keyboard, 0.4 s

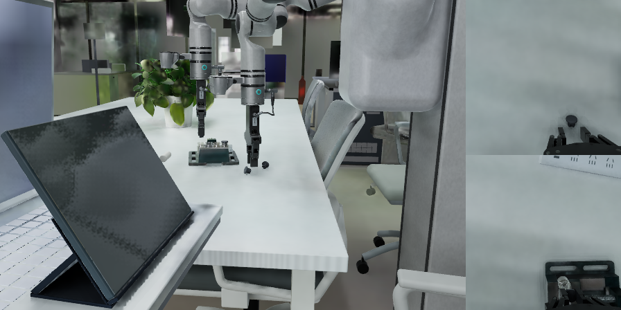R -85 192 1169, -1 100 0, -9 0 100, 18. L 49 246 1053, 1 100 -1, -17 1 99, 30. Camera 283, 0 22 98, 100 0 0

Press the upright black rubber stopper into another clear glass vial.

R> f3 s1 x7 L> d1
